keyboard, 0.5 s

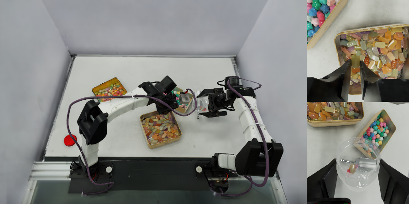R 242 770 449, -31 88 35, -14 -41 90, 73. L 70 819 442, 47 87 15, 20 6 -98, 14. Camera 943, 1 86 52, 100 -1 0

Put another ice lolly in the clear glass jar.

R> x41 L> d78 r80 s19 i1 q3 l15 x2
